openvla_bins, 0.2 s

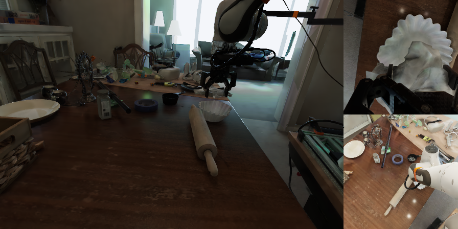R 186 -75 780, -4 92 40, -98 5 -20, 83. Camera 326, 6 -91 -41

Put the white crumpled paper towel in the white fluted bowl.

128 128 128 128 128 128 122
